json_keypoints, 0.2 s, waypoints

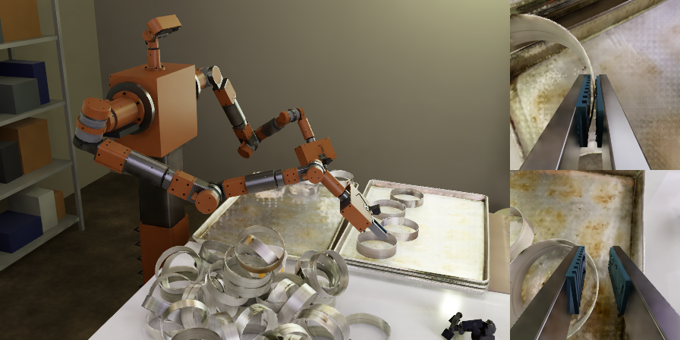R 792 -83 107, 70 15 -69, 20 -98 0, 20. L 521 370 77, 50 -28 -82, -49 -87 0, 4. Camera 948 -1611 853, -32 88 -34, 94 34 0
{"right": {"points": [707.9, -100.3, 190.4, 788.4, -63.0, 107.0, 796.4, -102.0, 106.9]}, "left": {"points": [461.6, 403.8, 175.5, 515.3, 359.8, 76.9, 527.0, 380.5, 76.9]}}

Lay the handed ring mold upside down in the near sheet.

{"right": {"points": [707.1, -102.0, 186.8, 786.2, -64.3, 102.5, 794.7, -103.1, 102.5]}, "left": {"points": [465.5, 392.9, 199.2, 520.3, 350.2, 100.8, 530.3, 367.6, 100.9]}}
